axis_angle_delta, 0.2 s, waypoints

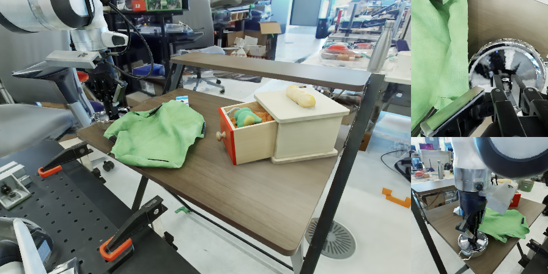R 484 277 46, 0 -1 -100, -44 90 -1, 18. Camera 239 -361 315, 60 61 -52, 70 -72 -4

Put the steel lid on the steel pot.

position: -0.2 0.0 0.6; rotation: 0.70 0.36 -0.62 0.5; gripper: 0.0
